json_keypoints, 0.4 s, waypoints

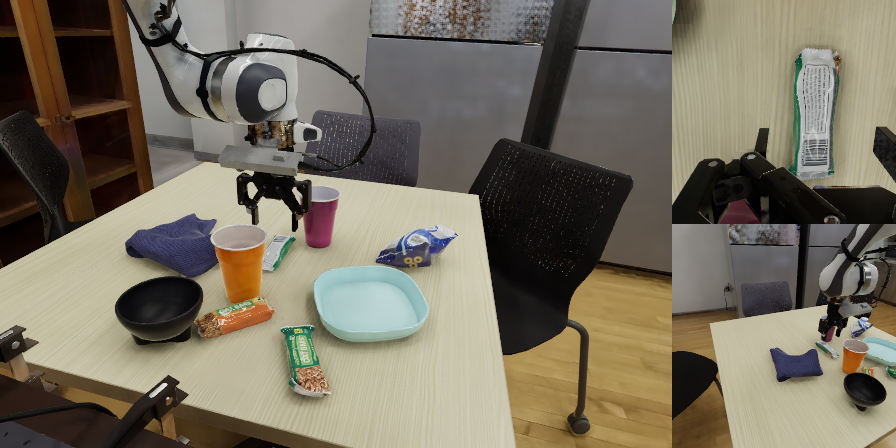R 657 -5 74, 1 1 -100, -13 99 1, 78. Camera -3 -340 435, 86 27 -43, 32 -95 4
{"arm": {"points": [656.2, -5.7, 194.4, 663.3, -53.4, 74.1, 650.8, 43.7, 74.7]}}

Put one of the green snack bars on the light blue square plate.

{"arm": {"points": [656.5, -3.6, 130.9, 661.6, -52.3, 11.0, 651.4, 44.6, 10.7]}}
